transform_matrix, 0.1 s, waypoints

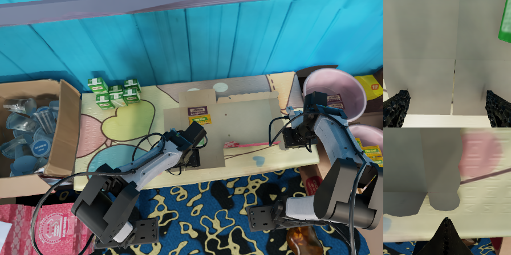R 240 -343 47, 0 0 -100, -2 -100 0, 0. L 219 53 15, 4 0 -100, 0 -100 0, 79. Camera 33 24 872, 35 -2 -94, -10 -99 -2
right matrix: 1.000 -0.023 0.004 0.240 -0.023 -1.000 0.000 -0.343 0.004 0.000 -1.000 0.047; gripper: 0.000
left matrix: 0.999 -0.001 0.035 0.219 -0.001 -1.000 0.001 0.053 0.035 -0.001 -0.999 0.015; gripper: 0.079

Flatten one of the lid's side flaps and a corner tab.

right matrix: 1.000 -0.031 -0.007 0.262 -0.031 -1.000 0.000 -0.336 -0.007 0.000 -1.000 0.060
left matrix: 1.000 -0.008 0.028 0.218 -0.008 -1.000 0.006 0.054 0.028 -0.006 -1.000 0.010; gripper: 0.080
